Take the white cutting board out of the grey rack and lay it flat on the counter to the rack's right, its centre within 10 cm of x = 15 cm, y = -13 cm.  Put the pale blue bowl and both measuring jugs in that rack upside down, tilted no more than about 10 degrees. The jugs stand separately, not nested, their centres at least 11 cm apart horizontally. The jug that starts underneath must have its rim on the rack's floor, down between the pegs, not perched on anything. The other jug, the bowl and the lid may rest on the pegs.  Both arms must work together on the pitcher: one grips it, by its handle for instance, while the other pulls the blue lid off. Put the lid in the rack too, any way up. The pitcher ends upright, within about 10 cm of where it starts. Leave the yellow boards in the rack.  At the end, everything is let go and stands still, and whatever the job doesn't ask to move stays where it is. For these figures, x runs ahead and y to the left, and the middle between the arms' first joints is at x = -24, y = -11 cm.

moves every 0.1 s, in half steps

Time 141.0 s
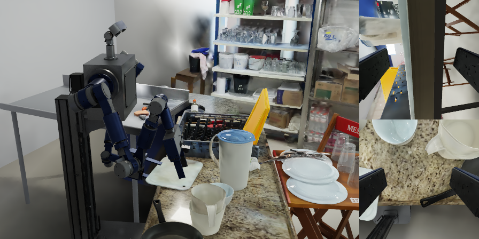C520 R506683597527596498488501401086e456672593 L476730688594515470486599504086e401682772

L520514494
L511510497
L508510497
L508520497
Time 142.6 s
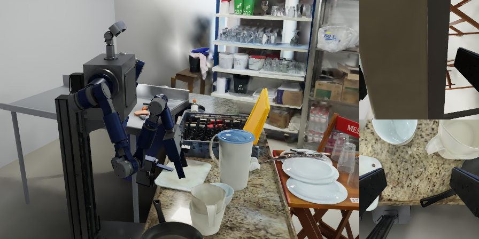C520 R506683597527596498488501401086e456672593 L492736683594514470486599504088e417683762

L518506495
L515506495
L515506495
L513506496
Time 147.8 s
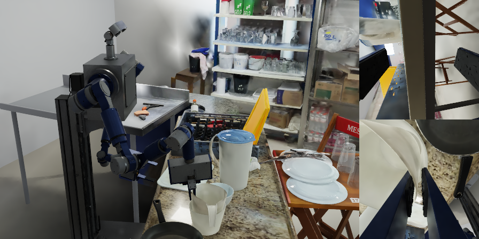C520 R514693565508597523401510490006e458660574 L470732690594517470484599505088e398682773

R500500500500500500492
hold
hold
hold
R500488500
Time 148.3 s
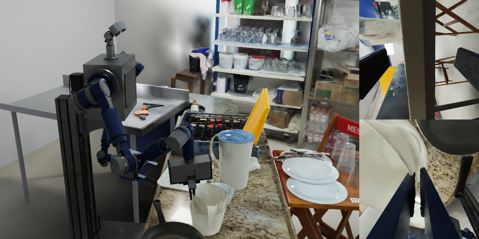C520 R514693565508597523401510490004e459660574 L470732690594517469484599505088e398682773

R500476500
R500474500
R500472500
R500472500e503484486
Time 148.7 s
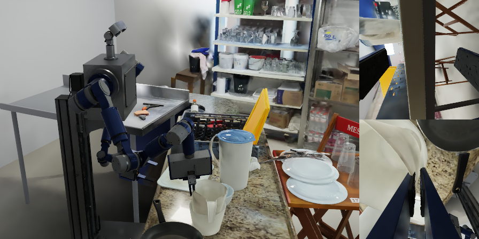C520 R514688565507597524401510491004e460658573 L470732690594517469484599505088e398682773

R501472499e502484483
R501472499
R500480500
R500492500
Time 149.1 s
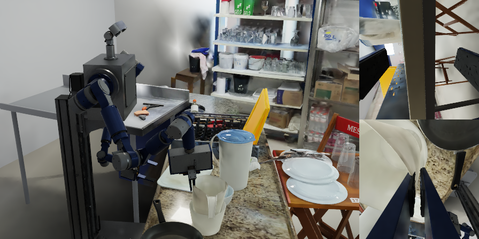C520 R514683565507597523401510491004e461654571 L470732690594517469484599505088e398682773

hold
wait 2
R503492500e498494493
R507474498499498499496e495480476
R508456497499498496496e492464459
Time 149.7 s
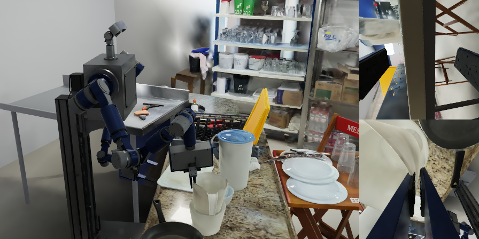C520 R514681565507597523401510490004e461652569 L470732690594517469484599505088e398682773

R504446499e486454451
R497448500e485450449
R490458499500500503496e484454456
R490474499e488468472
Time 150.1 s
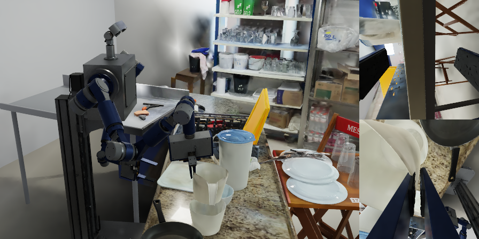C520 R514670565507597523401510490004e458643559 L470732690594517469484599505088e398682773

R497492500e496488490
hold
hold
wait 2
R506494503500498497496e503498500
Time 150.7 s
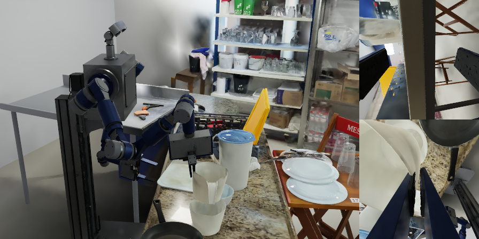C520 R514669565508597523401510490004e458641558 L470732690594517469484599505088e398682773

R524482515496486490496e511490505
R547464532488472480496e521482509
R566442550482458469496e530472515
R581420569477446461496e537462519
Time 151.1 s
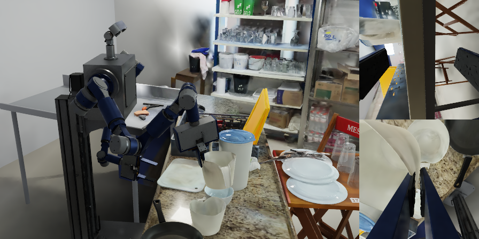C520 R525659573520597516410524464004e462636560 L470732690594517469484599505088e398682773

R589396592469434454496e544448523
R587374614462426447496e546438527
R576354634455420443496e546426530
R558344656446414440496e543414533
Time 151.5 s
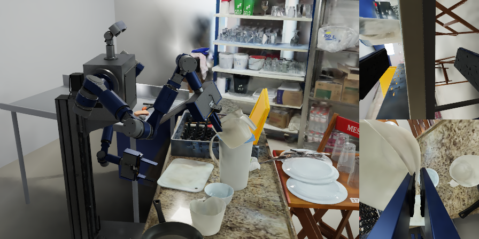C520 R543632599551586508460532414004e472622566 L470732690594517469484599505088e398682773

R532340675439410436496e537406536
R501346687434410436496e528400538
R468362694427410438496e521392539
R440386689421414438496e509388539
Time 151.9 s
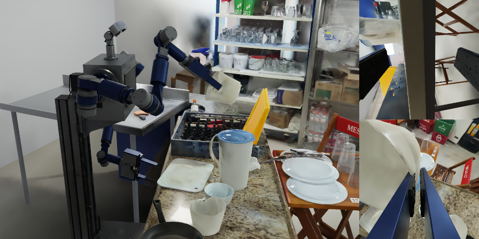C520 R543604635576563514525491404004e477603573 L470732690594517469484599505088e398682773

R419418677418420441496e497388538
R404452657418426446496e488392538
R398486632420434451496e479400536
R402510605426442456496e474408533
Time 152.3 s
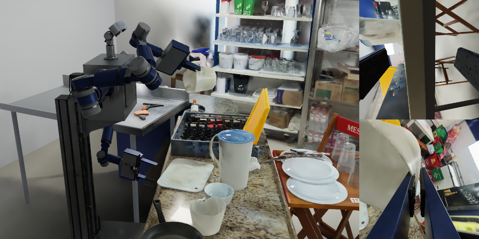C520 R521593672586541531551421464004e475578582 L470732690594517469484599505088e398682773

R412528577431450462496e471420530
R427536552440460467496e471434527
R444538532450470474496e474444525
R462530519463480484496e478460517
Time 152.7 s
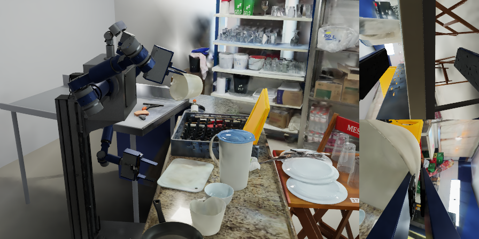C520 R507600683584537539535407514004e469565587 L470732690594517469484599505088e398682773

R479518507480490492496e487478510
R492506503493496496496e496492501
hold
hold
